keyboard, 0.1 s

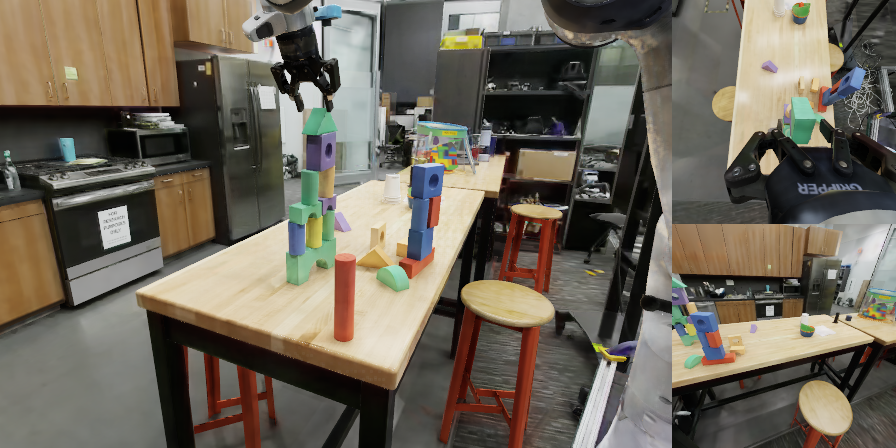R -44 7 851, 23 87 44, 91 -2 -42, 67. Camera 399, 0 30 95, 100 -1 0

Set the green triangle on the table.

> d1 f4 w2 x1
